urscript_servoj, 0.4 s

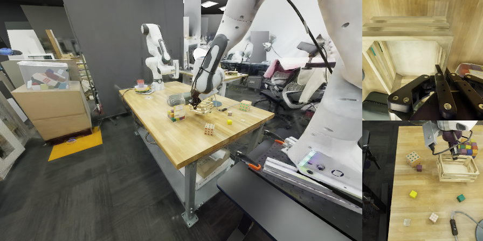R joints 18 33 -16 -124 -5 172 9, 630 4 96, 28 -14 -95, 2 99 -14, 6. Camera 14 572 461, 71 -51 -49, -59 -81 -3
servoj([0.3182, 0.5819, -0.2814, -2.1610, -0.0884, 3.0020, 0.1612])
rq_move(237)

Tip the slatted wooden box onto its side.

servoj([0.3610, 0.5621, -0.3151, -2.0735, -0.2038, 2.7039, 0.0429])
rq_move(255)
